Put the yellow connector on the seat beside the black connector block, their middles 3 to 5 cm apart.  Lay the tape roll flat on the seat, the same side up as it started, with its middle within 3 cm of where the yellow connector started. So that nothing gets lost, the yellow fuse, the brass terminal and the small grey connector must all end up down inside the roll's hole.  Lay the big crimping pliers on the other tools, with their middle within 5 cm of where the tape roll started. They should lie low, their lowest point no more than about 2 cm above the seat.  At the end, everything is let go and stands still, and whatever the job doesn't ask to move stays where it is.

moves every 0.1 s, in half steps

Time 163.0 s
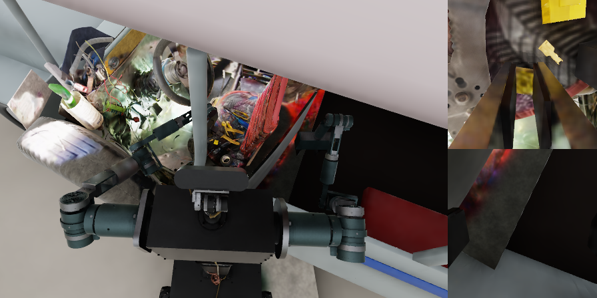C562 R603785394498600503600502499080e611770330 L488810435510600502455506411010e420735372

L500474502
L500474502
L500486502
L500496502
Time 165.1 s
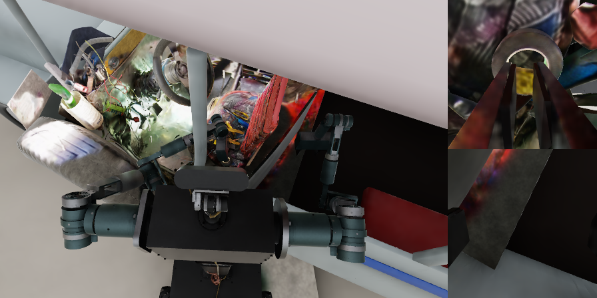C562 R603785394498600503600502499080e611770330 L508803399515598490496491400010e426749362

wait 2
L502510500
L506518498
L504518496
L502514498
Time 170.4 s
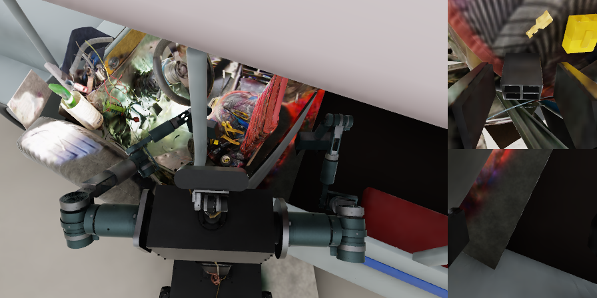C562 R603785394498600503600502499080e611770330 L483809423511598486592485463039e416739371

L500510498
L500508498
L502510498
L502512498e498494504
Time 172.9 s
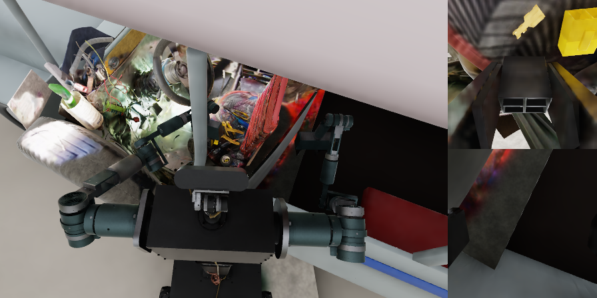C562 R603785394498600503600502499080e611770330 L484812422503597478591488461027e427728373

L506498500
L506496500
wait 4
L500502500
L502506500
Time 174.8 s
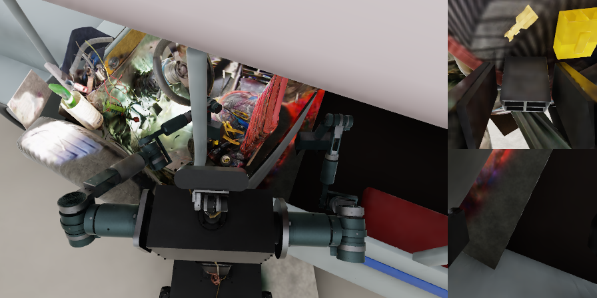C562 R603785394498600503600502499080e611770330 L486812421502597477591489460037e431724373

L498478506
L498478506
L500474504
L500472506
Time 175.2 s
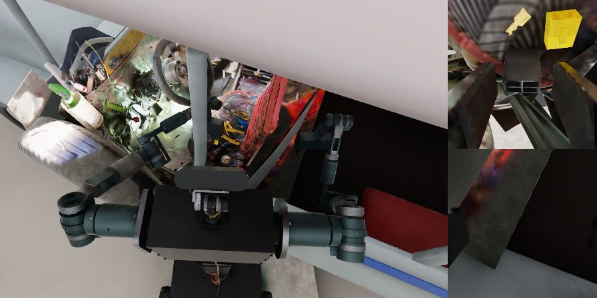C562 R603785394498600503600502499080e611770330 L486807422501597477591489460037e431723374

L500472506
L500484504
L500496502
hold
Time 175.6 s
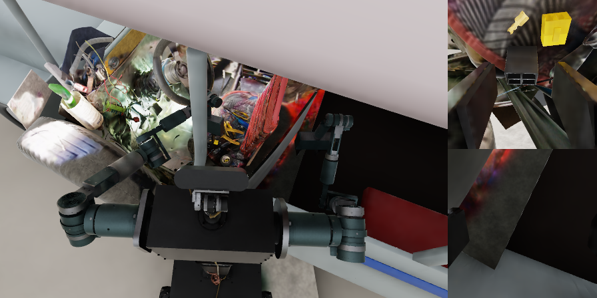C562 R603785394498600503600502499080e611770330 L486804423501597477591489460037e430722375

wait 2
L500500500500502498500e502498500
L500500500500508498500e500502500
L500502502502516496500e502504498
L504502504504526494500e494512498
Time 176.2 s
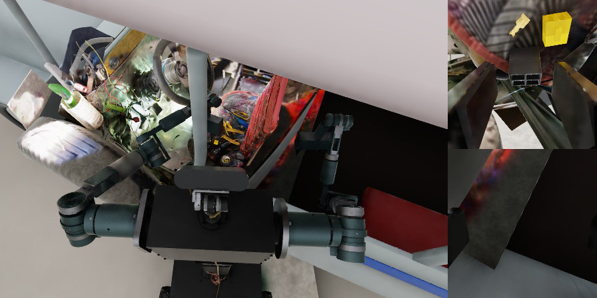C562 R603785394498600503600502499080e611770330 L485803424502598478587488452037e430723375

L504504504506534494500e494516496
L506504504508538492500e488520497
L506502506509542490500e484524497
L504504506509546490500e486526495
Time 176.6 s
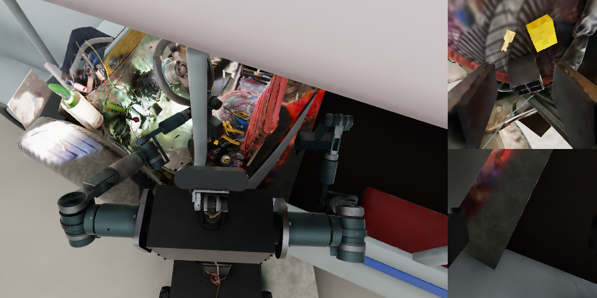C562 R603785394498600503600502499080e611770330 L487804425502599484567486427037e428727374

L504504506509550490500e490526494
L506502508512552491500e490524493
L506500508512554491500e490526493
L504498508512554491500e488526493
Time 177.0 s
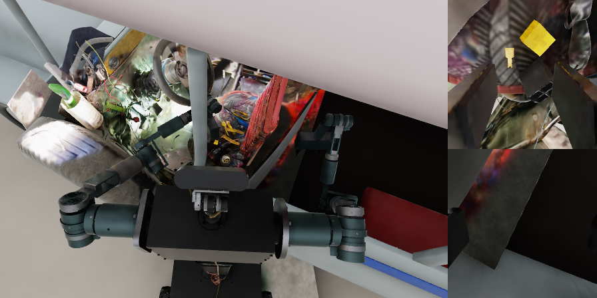C562 R603785394498600503600502499080e611770330 L489804427503600491532490406037e426732372

L502496508512552491500e486528491
L502496508512550493500e488526491
L502496508514550495500e488524491
L502496508514546495500e488524491
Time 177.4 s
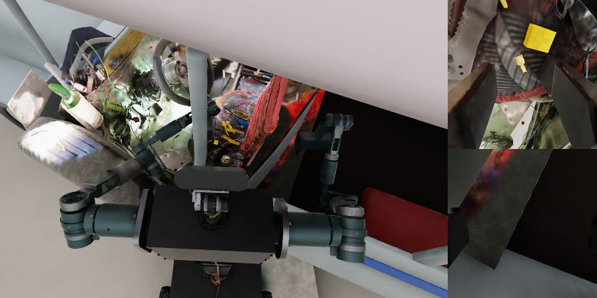C562 R603785394498600503600502499080e611770330 L490802429506600499494500400037e423737370

L500496506512542497500e488522491
L498494506510536498500e492518492
L500494504508530498500e492516492
L500496504508526500500e494512494
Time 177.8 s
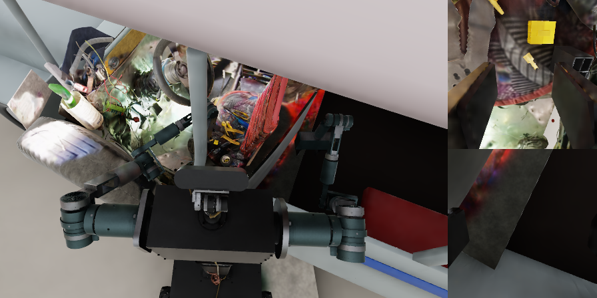C562 R603785394498600503600502499080e611770330 L490801431508600505468507405037e421741369

L500498502506518500500e494510496
L500498500502510500500e496506498
L500500500e498502498
hold
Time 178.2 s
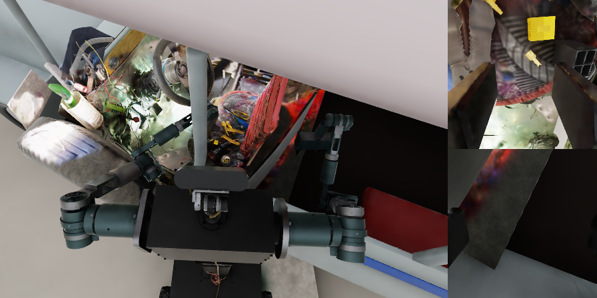C562 R603785394498600503600502499080e611770330 L489801431508599506462509408037e421742368

hold
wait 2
L500508500502502500500
L500516500502504500500
L500520498
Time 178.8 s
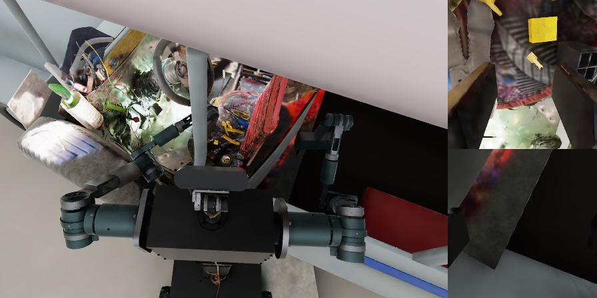C562 R603785394498600503600502499080e611770330 L490803431509599507461510409037e420742368

L500516498500504500500e487490511
L500514498e483488513
L494512502500504502500
L498512500
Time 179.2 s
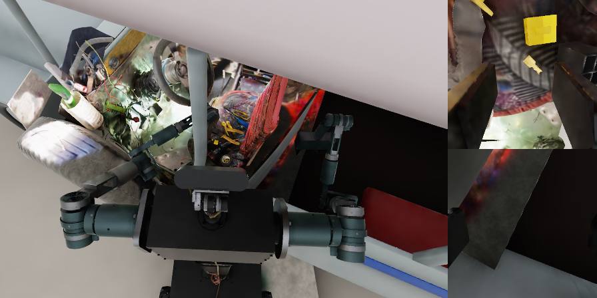C562 R603785394498600503600502499080e611770330 L490806431509599506458509410037e418741369

L500510500
L500506500
L500504500
L500506500
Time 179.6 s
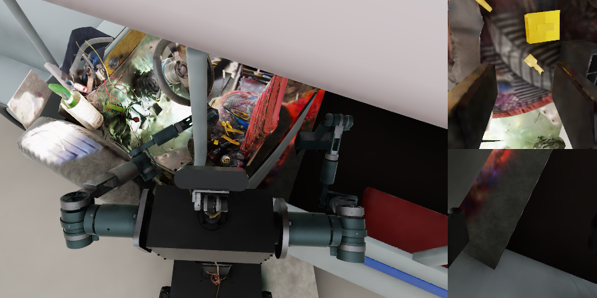C562 R603785394498600503600502499080e611770330 L489807431509599506458509410037e418741369

L500508500
L500508500
L500506500
L500506500
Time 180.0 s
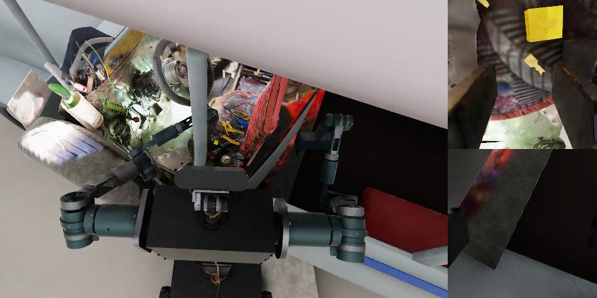C562 R603785394498600503600502499080e611770330 L489808431508599506458509410037e418742369

L500506500
L502504500
L502504500
L502504500
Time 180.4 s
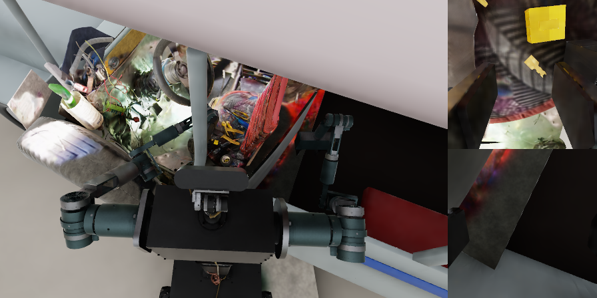C562 R603785394498600503600502499080e611770330 L489809431508599506458509410037e419742369

hold
L500504498
L500504500
L500504500
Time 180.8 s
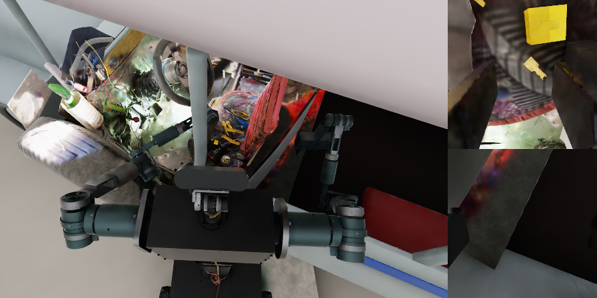C562 R603785394498600503600502499080e611770330 L489810431508599506458509410037e419742369

L500506500
L500506500
hold
hold
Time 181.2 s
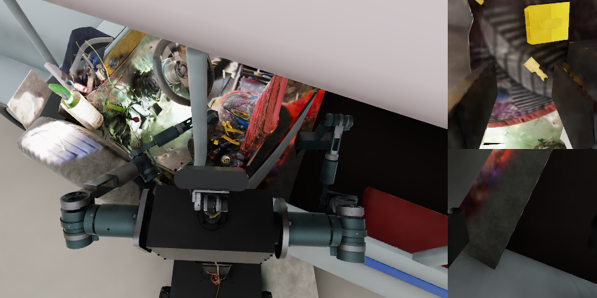C562 R603785394498600503600502499080e611770330 L489811431508599506458509410037e419742369

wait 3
L502508498
L502514498
L500512498
L500508500
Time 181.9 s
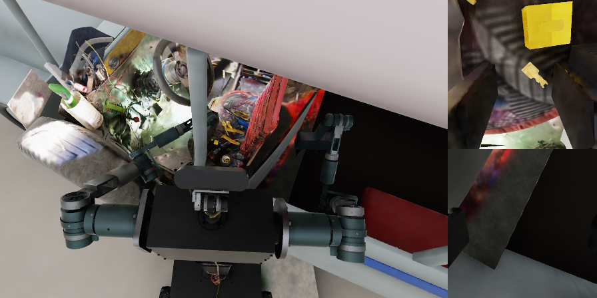C562 R603785394498600503600502499080e611770330 L490813431508599506458509410036e419743368

L500504500500502500464
L500502500500502500464
L500502500500500500485
L500500500500500500495
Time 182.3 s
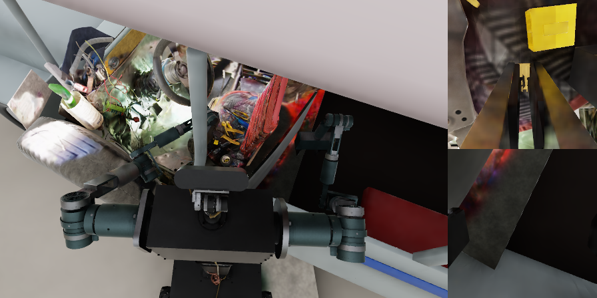C562 R603785394498600503600502499080e611770330 L490813431509599507458510410006e419742368

L500500500500500500495
L500500500500500500495
L500488500
L500476500
L500472500
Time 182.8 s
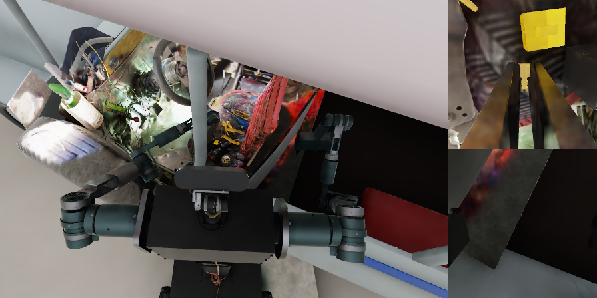C562 R603785394498600503600502499080e611770330 L490811431508599506457509410006e419742369

L500472502
L500474502
L500472500
L500470500
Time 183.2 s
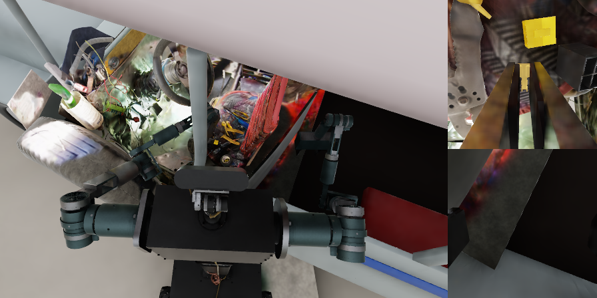C562 R603785394498600503600502499080e611770330 L490806430508599506457509410006e419741370

L500480502
L500492502
Le494492506
Le494492506
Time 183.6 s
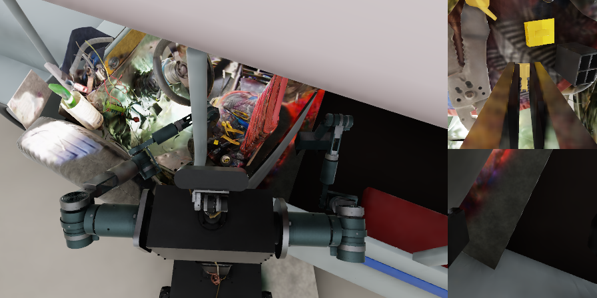C562 R603785394498600503600502499080e611770330 L490803430509599506457509410006e418740370

hold
hold
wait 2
L506500492498496500495e502500500
L517502471494490498495e506508494
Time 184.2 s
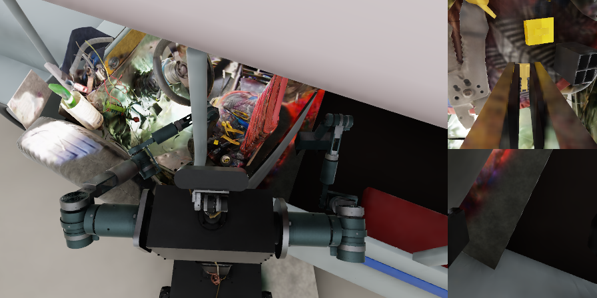C562 R603785394498600503600502499080e611770330 L490803430508599506459509409006e418739371

L531506444490482496495e511518485
L544508422486474497495e517524479
L550504409484470497495e523526477
L551500403482470497495e523528473
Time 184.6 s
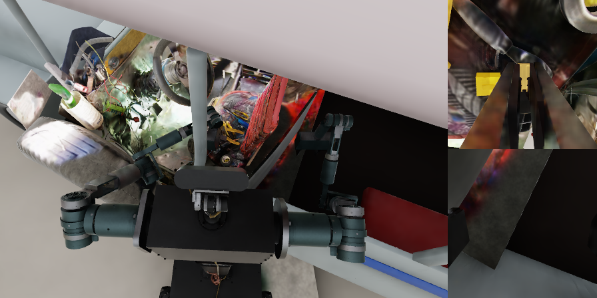C562 R603785394498600503600502499080e611770330 L498804416510600498477501403006e421744367

L547498406482472497495e523526473
L540496418484474499495e521522477
L531496434486478501495e517516481
L518496461492488500495e509510490
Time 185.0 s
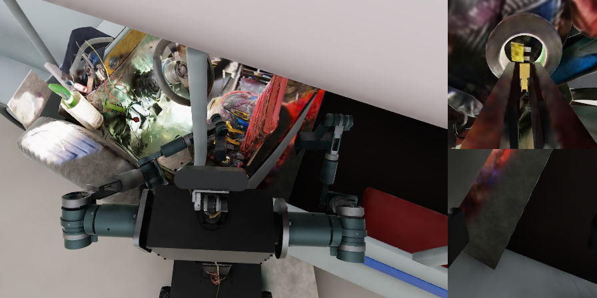C562 R603785394498600503600502499080e611770330 L506804399512599488497489401006e426748362

L507498486e502506496
hold
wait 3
L504508498
L506518496
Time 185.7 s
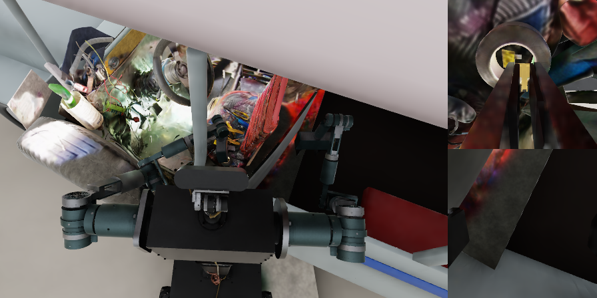C562 R603785394498600503600502499080e611770330 L507804397513598487498488401006e426749361

L506518496
L504514498
L502512498
L500508498
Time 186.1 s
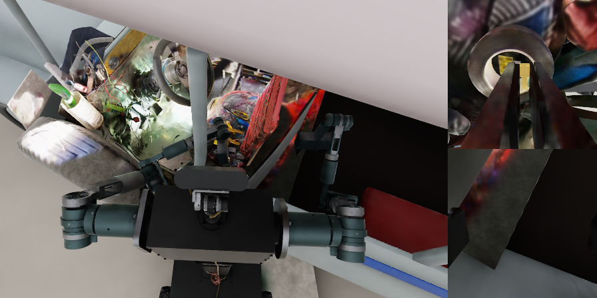C562 R603785394498600503600502499080e611770330 L508807396513598487499487401006e427750361

L500506498e492496506
L500504500500500500514e492496506
L498500504500500500508
hold
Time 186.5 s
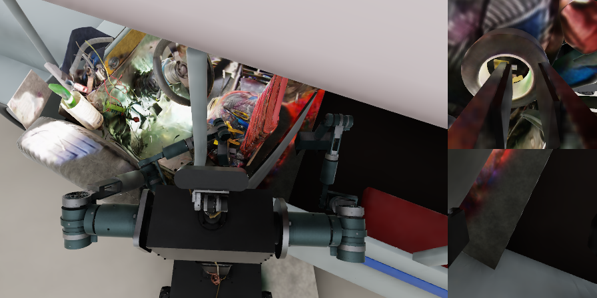C562 R603785394498600503600502499080e611770330 L509808395513598487498487401015e427749361

hold
hold
hold
hold
L498488500
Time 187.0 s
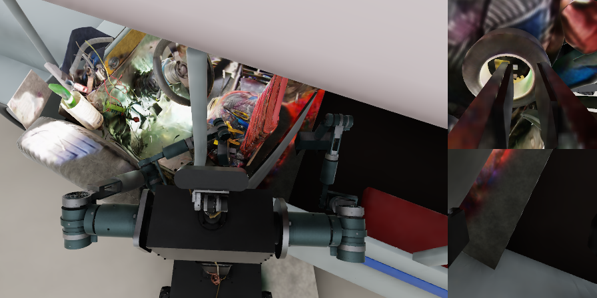C562 R603785394498600503600502499080e611770330 L509808395513598487498487401014e427749361

L496476502
L496472504
L498480504
L498482504502500500514
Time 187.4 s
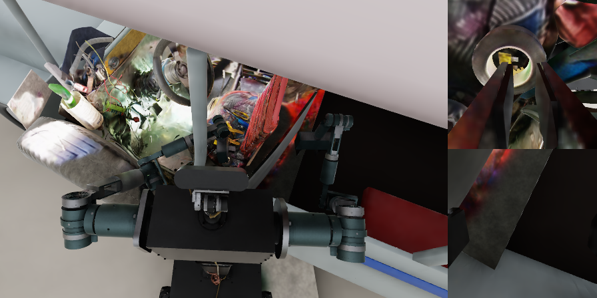C562 R603785394498600503600502499080e611770330 L508803396512598487497487401019e426748362

L498480502500500500514
L500488502500500500505
L500496502
hold
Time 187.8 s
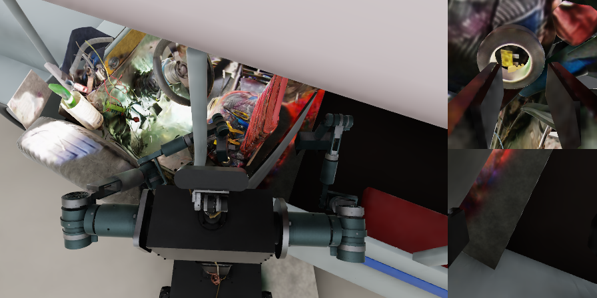C562 R603785394498600503600502499080e611770330 L507801396512598487498487401028e426747363

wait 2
L504500506500498496500e498500500
L517502523502496490500e494496504
L532506546503494480500e490492508
L541504570505492472500e487490513
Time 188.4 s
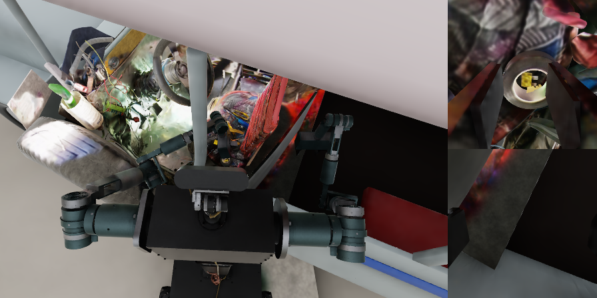C562 R603785394498600503600502499080e611770330 L514801403525596490500490401028e425746364

L544498590508488468500e483486515
L543490606512484463500e481486517
L534482618514482461500e479486517
L524474623516482465500e481484517
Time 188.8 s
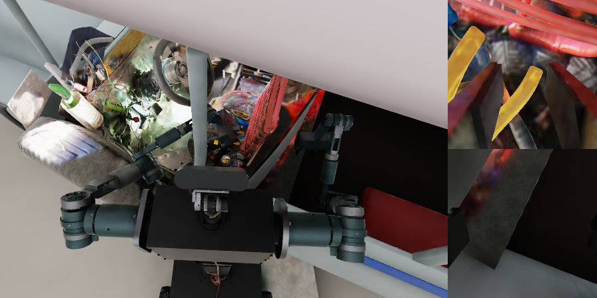C562 R603785394498600503600502499080e611770330 L523798427551586503510498400028e421743367

L512470620517480469500e485484515
L503470608517482473500e485486513
L496476584513486481500e489488511
L494484550507492490500e494492506
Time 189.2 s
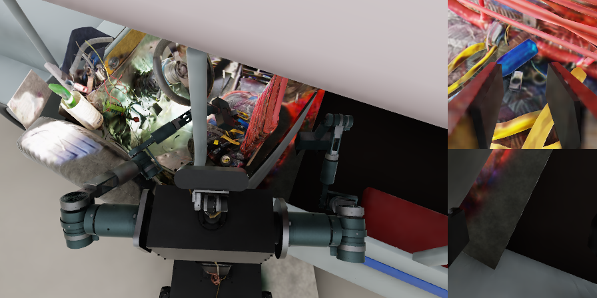C562 R603785394498600503600502499080e611770330 L524792446564575518521505402028e419741370

L497494518e498498502
hold
hold
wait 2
L502512500500500500494
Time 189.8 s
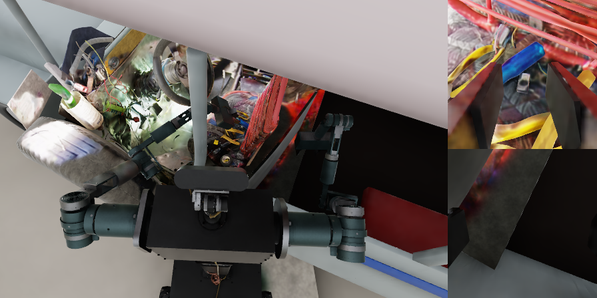C562 R603785394498600503600502499080e611770330 L524792448565574519522506403027e418740370

L502524500500500500494
L502528500
L502526500e494492506
L504522500500498498500e492490508
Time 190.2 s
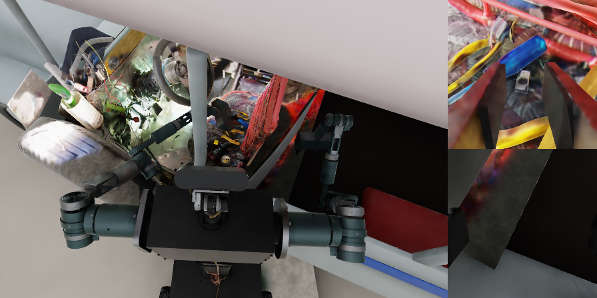C562 R603785394498600503600502499080e611770330 L525797448565573519522506403023e419740370

L500518502
L498518500
L502518500
L502518500
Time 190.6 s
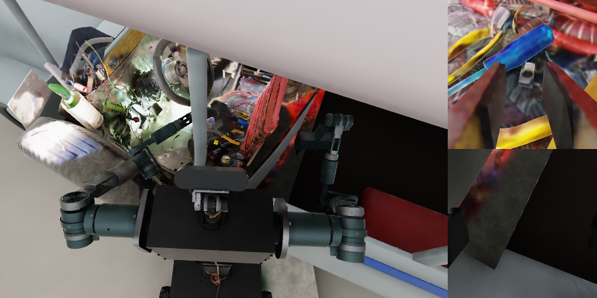C562 R603785394498600503600502499080e611770330 L524801449565573520523506403023e419740370

L502514500
L502514500e502490506
L502512500e500490506
L498510502498498502500
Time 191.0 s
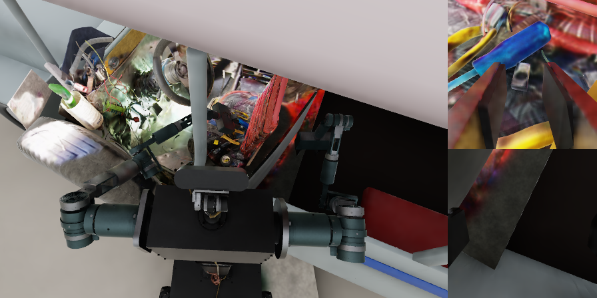C562 R603785394498600503600502499080e611770330 L525804449565573520523505403023e420739371

L500510500
L502508500
L502508500
L500508500
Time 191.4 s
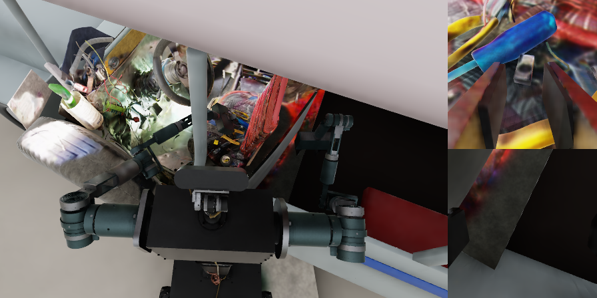C562 R603785394498600503600502499080e611770330 L524806449564574520524505403023e421738371

L500506500
L502504500
L504504500
L502504500
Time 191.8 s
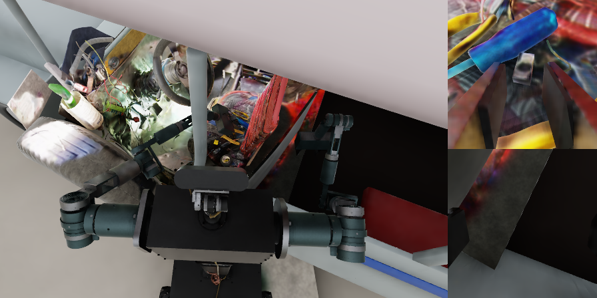C562 R603785394498600503600502499080e611770330 L524807449564574520524505403023e421738370

L502504500
L504504500
L504502500
L502500502
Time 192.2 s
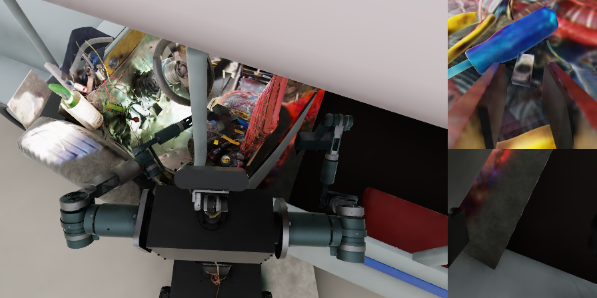C562 R603785394498600503600502499080e611770330 L525808449564574520524505403023e422738370

L502502502
L504504500
L504504500
L504502502
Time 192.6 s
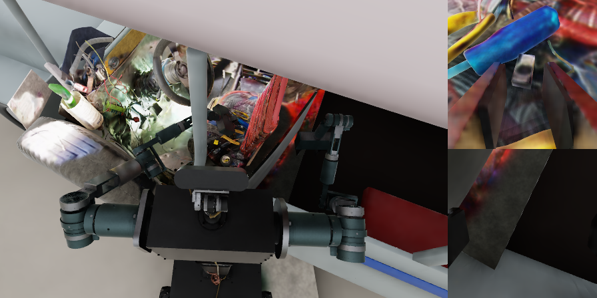C562 R603785394498600503600502499080e611770330 L525809449564574520524505403023e424737370

L504502502
hold
hold
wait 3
L508508500
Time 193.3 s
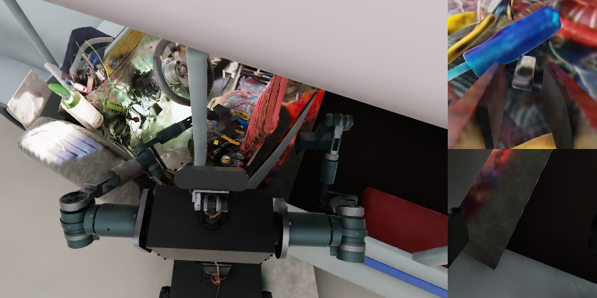C562 R603785394498600503600502499080e611770330 L526809450564574520524505403023e425736370

L516516501
L512510501
L508504500
L504502500500500498484
